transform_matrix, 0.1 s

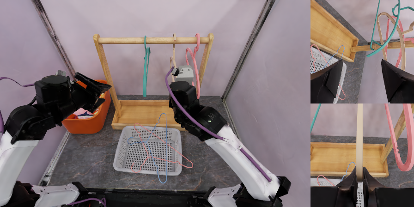R 325 -131 435, 98 2 -22, 2 -100 2, 7. L 289 157 469, 93 -19 -32, 18 -52 84, 68. Camera -116 -66 849, 68 4 -73, 4 -100 -2
right matrix: 0.216 0.022 0.976 0.325 0.027 -1.000 0.016 -0.131 0.976 0.023 -0.216 0.435; gripper: 0.007
left matrix: 0.326 0.184 0.927 0.289 0.834 -0.517 -0.191 0.157 0.444 0.836 -0.322 0.469; gripper: 0.068

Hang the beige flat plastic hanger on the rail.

right matrix: 0.115 -0.006 0.993 0.331 -0.014 -1.000 -0.005 -0.138 0.993 -0.014 -0.115 0.445; gripper: 0.000
left matrix: 0.327 0.186 0.927 0.289 0.835 -0.517 -0.191 0.157 0.444 0.836 -0.324 0.469
